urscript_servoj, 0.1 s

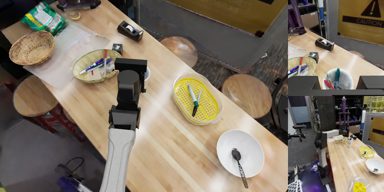R joints 25 94 86 -12 1 -1, 459 208 192, 86 39 -33, 42 -91 2, 20. Camera 157 0 786, 37 22 -90, 51 -86 0
servoj([0.4320, 1.6385, 1.5067, -0.2057, 0.0099, -0.0190])
rq_move(187)

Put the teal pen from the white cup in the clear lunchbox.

servoj([0.4250, 1.6501, 1.4658, -0.1374, 0.0014, -0.0103])
rq_move(189)
